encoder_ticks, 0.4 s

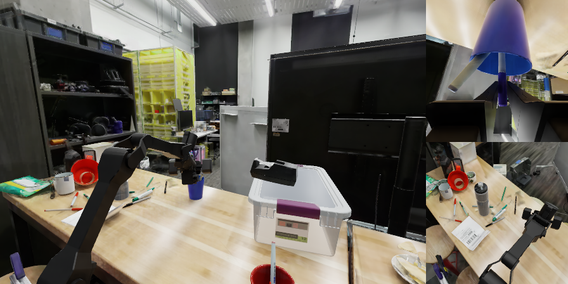R joints 10 128 107 -17 -8 166, 609 131 123, 74 28 -61, -43 90 -11, 10. Camera -113 -427 442, 83 52 -19, 53 -85 0
2160,3508,3269,1852,1953,3931,10

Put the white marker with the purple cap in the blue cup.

2161,3507,3261,1861,1957,3928,23
